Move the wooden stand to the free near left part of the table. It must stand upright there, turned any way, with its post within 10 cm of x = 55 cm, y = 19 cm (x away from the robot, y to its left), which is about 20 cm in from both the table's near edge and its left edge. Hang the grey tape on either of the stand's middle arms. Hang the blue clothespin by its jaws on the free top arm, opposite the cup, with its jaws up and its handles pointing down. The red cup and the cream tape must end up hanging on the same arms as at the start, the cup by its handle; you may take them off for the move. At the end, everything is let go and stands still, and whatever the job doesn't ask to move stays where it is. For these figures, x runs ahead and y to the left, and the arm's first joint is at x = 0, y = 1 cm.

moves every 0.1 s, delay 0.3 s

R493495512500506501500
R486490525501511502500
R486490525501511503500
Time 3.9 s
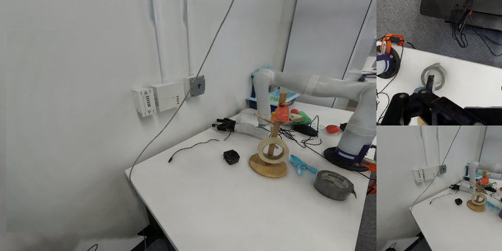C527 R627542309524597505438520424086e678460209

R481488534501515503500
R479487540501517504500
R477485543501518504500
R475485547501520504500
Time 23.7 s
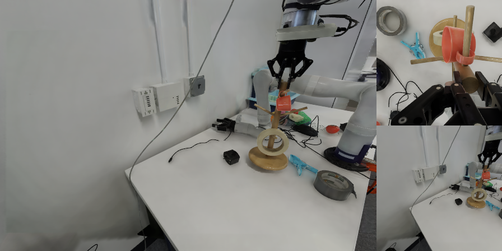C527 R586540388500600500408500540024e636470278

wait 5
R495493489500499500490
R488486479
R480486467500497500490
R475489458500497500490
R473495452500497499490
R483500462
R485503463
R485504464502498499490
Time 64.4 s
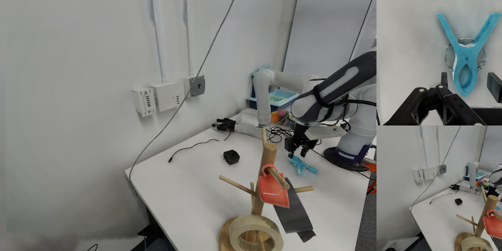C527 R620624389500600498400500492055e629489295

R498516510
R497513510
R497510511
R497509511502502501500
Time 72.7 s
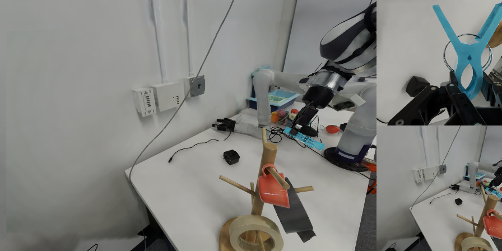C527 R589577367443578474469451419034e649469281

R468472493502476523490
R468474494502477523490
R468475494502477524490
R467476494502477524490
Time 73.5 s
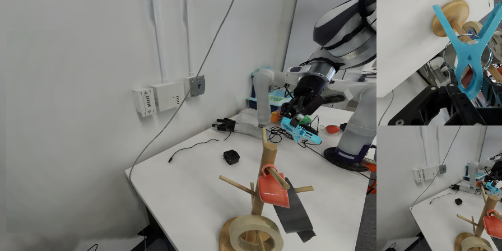C527 R575562354439561449522452415034e649472285

R467479492501477525490
R467480491501477525490
R468482490501477524490
R468483489501476524490
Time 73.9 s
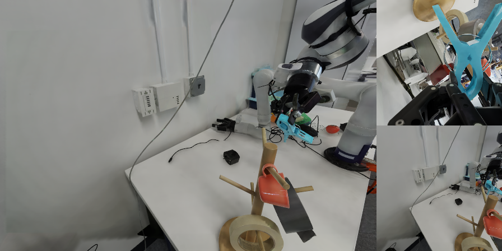C527 R566555347443551436549458423034e647476289

R468484489502476524490
R469485490502476523490
R476490497502482519490
R479491499501484517490
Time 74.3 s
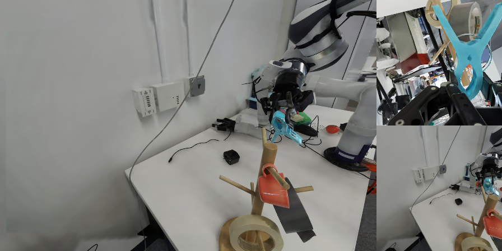C527 R558550340450541424571470437034e644481294

R482492501501486517490
R484491501501487516490
R486493502501489515490
R487494503501490514490
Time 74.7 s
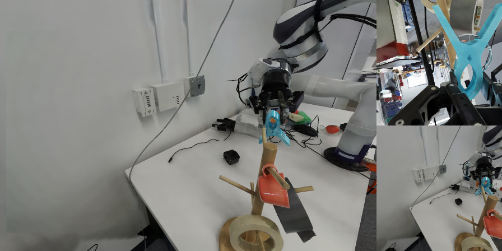C527 R550546334461536415586481453033e639488298

R489495504500491513490
R490495505500492512490
R491496505500493511490
R491497505500493511490
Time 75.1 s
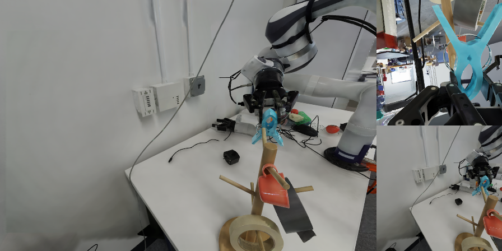C527 R546544331467534412591488461033e636492300

R491496504500493511490
R493497506500495510490
R495499508500496509490
R497500509500497508490
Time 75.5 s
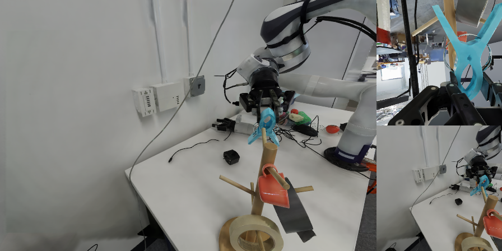C527 R545543330470533410594492466033e634495301

R498500509500498508490
R498499509500499508490
R498499509499499508490
R498499508499499506490
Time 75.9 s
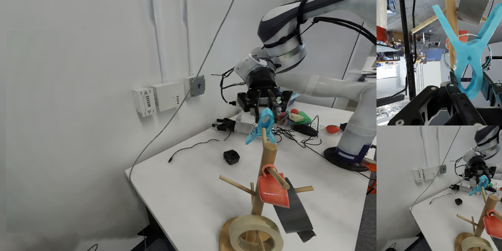C527 R543543329472533410595494468033e633497302

R498498507499500505490
R497496505500500503490
R498495503
R498494501
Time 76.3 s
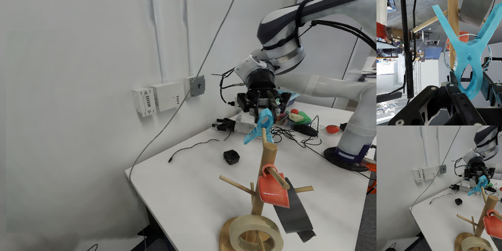C527 R544544330472531409595498470033e633499303

R499496499
R499498498
R500500498
R500501498
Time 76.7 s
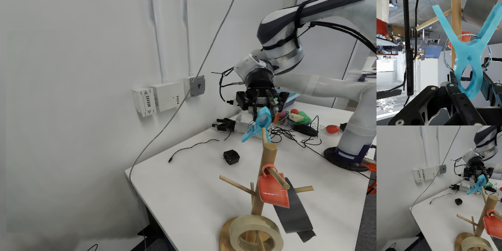C527 R543543332471531409595500470033e632501304

R500501498
hold
hold
hold
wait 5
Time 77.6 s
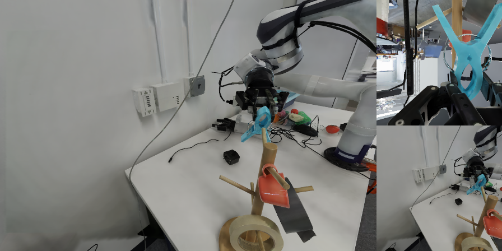C527 R543543331472531409595500470033e632501304

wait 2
R501500497
R502502494
R500504492
R498506493
R497506494
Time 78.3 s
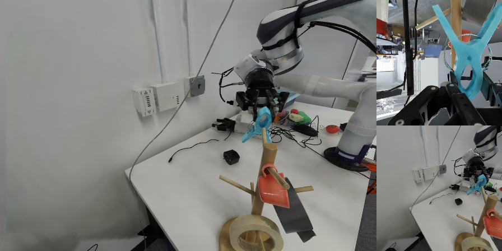C527 R543543331472530409595499470033e632501303

R497506495
R497506496
R497505496501500503490
R497504496501500503490
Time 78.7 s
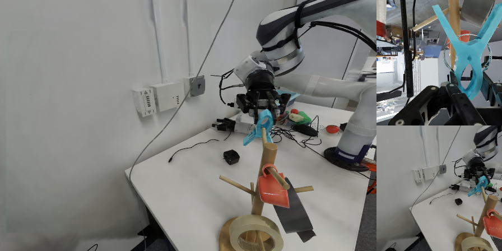C527 R543544329472530409595497470033e633499302

R497504495502500503490
R497504495502500503490
R497504495502500504490
R498504494502500504490
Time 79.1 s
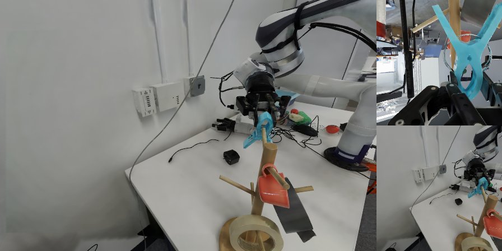C527 R542545327472530409595496470033e633498302

R498504494502500504490
R499505493502500503490
R499505492502500503490
R498506489502500503490
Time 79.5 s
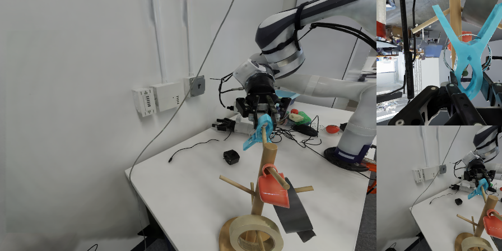C527 R542546326472530409595497470033e633496301

R498507488502500503490
R497507486502500504490
R496507485502500504490
R495506486502500504490
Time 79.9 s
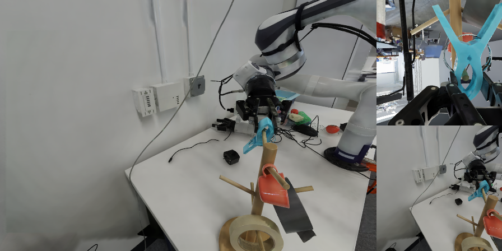C527 R541547323472530409595496469033e633494300

R495505487502499503490
R495504488502499503490
R494506491502499503490
R493508494502500504490
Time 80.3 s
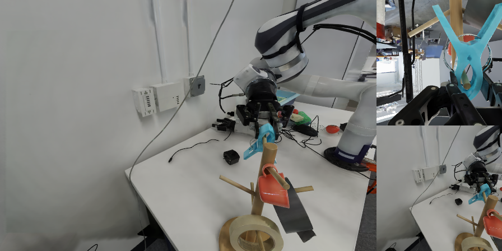C527 R540549320471530409595497469033e634492299

R493509496502500504490
R494507497502499504490
R495505498502499504490
R495503498502499504490
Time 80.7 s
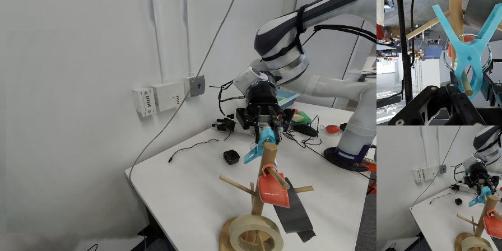C527 R540551317471530409595496469033e633490298

R495502499502499504490
R495502499502499504490
R495501499502499504490
R496501499501499503490
R497501499
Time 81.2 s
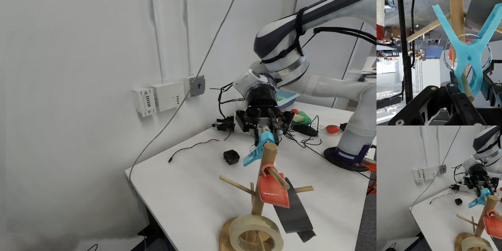C527 R539552317471530409595497469033e633490298

hold
hold
R501502501
R501502501
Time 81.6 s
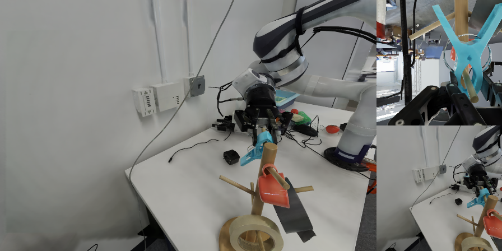C527 R538551317471530409595500469033e633490298

R501502501
R501502501
R501501502
R501501502
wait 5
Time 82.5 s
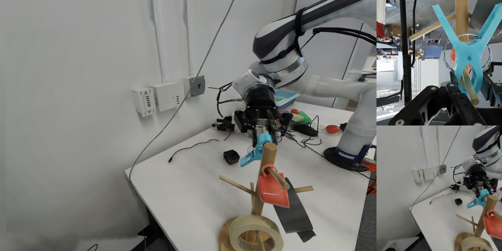C527 R538552316471530409595500470033e633491298

hold
hold
hold
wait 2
R500500499500500500520
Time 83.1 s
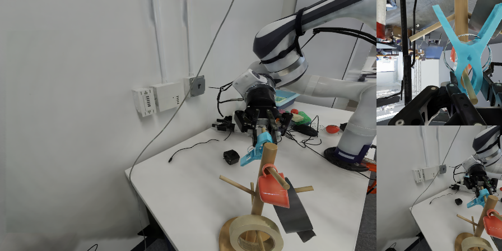C527 R538552317471530409595500469033e633491298

R500500499500500500520
R500500499500500500520
R500500499500500499513
hold
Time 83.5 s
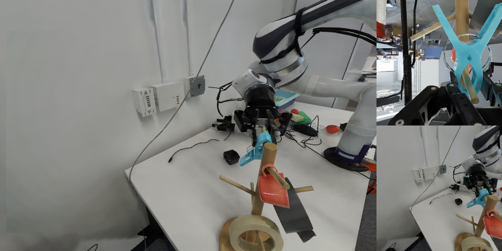C527 R538552317471530409595500470040e633491298

hold
hold
hold
hold
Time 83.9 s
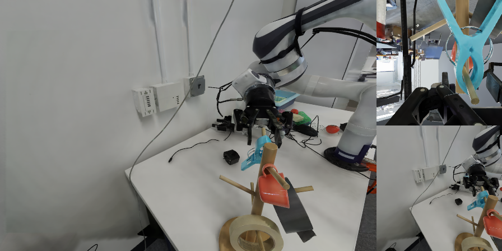C527 R538552317471530409595500470053e633491298

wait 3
R503495510
R506491520
R509487529
R510487532
R510489531
R507493525
R505495520
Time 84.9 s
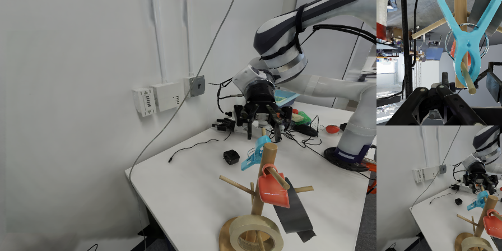C527 R540549322471532410595499469053e633493299

R504497516
R503497514
R503496513
R502496512
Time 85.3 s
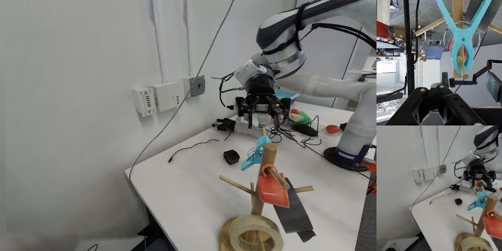C527 R542547328470531410595499469053e634497302

R502496511
R502497510
R501498507
R499499504
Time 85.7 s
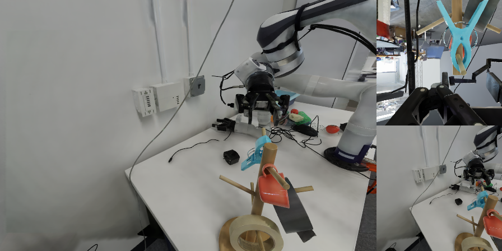C527 R543545332470531410595499468053e633501304

R499500502
hold
hold
hold
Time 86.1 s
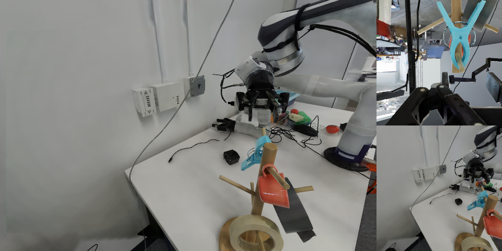C527 R544545334470531410595499468053e633503305

hold
hold
hold
hold
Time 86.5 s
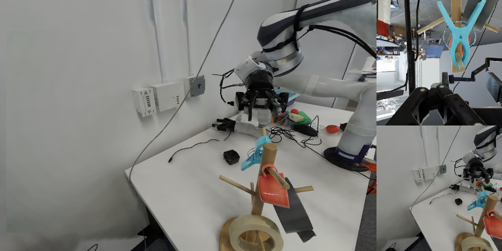C527 R544545333471530409595499469053e632504305

hold
hold
hold
hold
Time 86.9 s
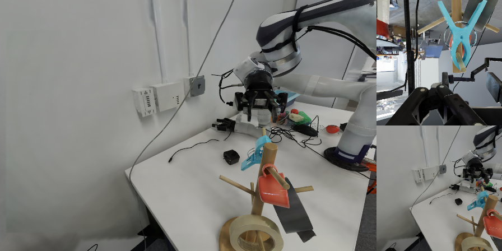C527 R543545334471530409595499470053e632505305

hold
hold
hold
hold
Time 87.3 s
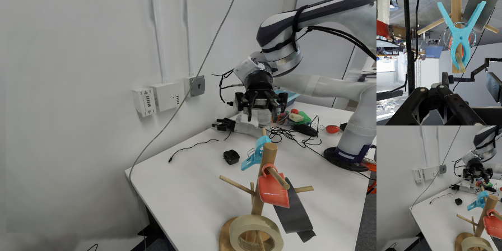C527 R544545334471531409595499470053e632505305

hold
hold
hold
hold
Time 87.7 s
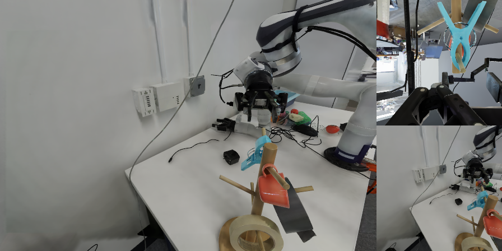C527 R543545334471531409595499470053e632505305

hold
hold
hold
hold
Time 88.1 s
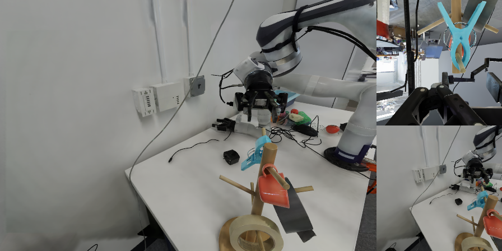C527 R543545334471531409595499470053e632505305

done
